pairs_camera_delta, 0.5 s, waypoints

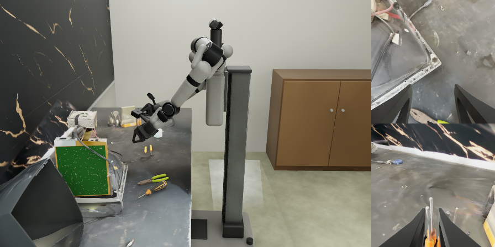R -289 -66 2275, -86 30 -40, -49 -29 82, 15. L -223 72 1664, -62 53 57, 50 -30 81, 49. Base. Camera 842, 0 -94 -34

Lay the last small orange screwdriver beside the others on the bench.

R: position x=+1 y=+1 z=+0 rotation rx=+0.0 ry=+0.1 rz=-0.1 grip=-15 | L: position x=+0 y=+0 z=+0 rotation rx=+0.0 ry=+0.1 rz=+0.0 grip=+1 | base forward=+0 left=+0 turn_left=+0.0
